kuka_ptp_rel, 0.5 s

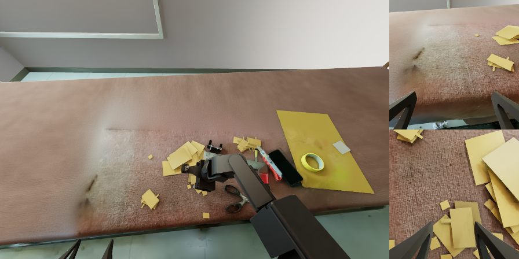R joints -69 7 78 -26 -49 64 37, 577 -34 49, -1 45 -90, 100 -9 -5, 55. L joints -16 -13 9 115 14 -4 -31, 376 291 76, 94 -1 -35, -2 -100 -3, 99. Camera 426 -17 658, 55 -2 -84, -1 -100 1

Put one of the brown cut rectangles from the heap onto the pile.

R: PTP_REL {A1 -1.51, A2 -3.27, A3 4.26, A4 8.86, A5 8.37, A6 4.75, A7 -12.84}
R: GRIP(56.5)
